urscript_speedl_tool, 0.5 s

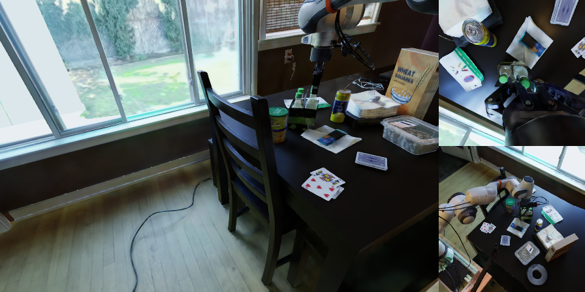R 369 310 849, -1 100 -1, -42 -1 -91, 26. Camera 492, -4 55 84, 100 7 0

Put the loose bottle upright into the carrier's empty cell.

speedl(in_tool([0.000, 0.000, 0.028, 0.00, 0.00, 0.00]), a=5)
rq_move(255)
